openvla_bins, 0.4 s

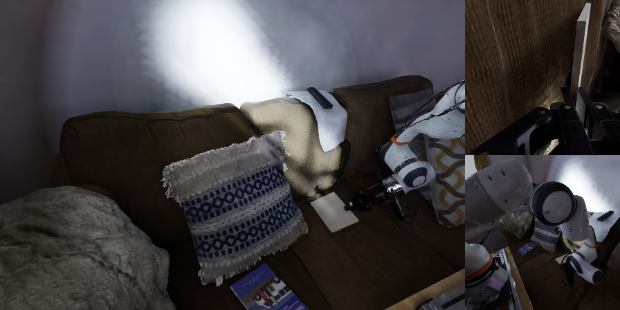R 500 233 1122, -81 52 28, -58 -62 -53, 11. Camera 994, 7 -82 -56

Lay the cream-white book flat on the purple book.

132 100 109 128 128 129 0
